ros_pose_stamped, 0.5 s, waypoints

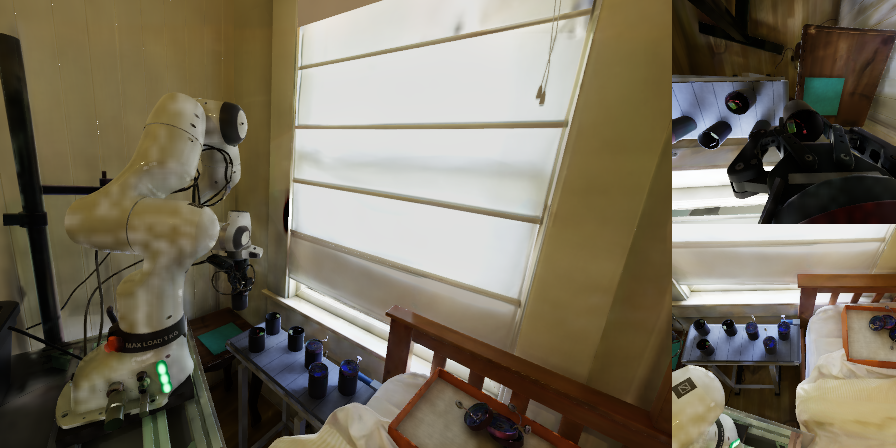R 294 404 7, 1 2 -100, -26 96 2, 62. Camera -13 -613 556, 59 78 -22, 81 -58 7
pose: {position: {x: 0.2938, y: 0.4044, z: 0.0071}, orientation: {x: -0.133, y: 0.991, z: 0.010, w: 0.006}}
gripper: {position: 0.0624}

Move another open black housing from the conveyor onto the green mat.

pose: {position: {x: 0.2697, y: 0.5461, z: -0.0589}, orientation: {x: -0.128, y: 0.992, z: -0.003, w: -0.001}}
gripper: {position: 0.0222}
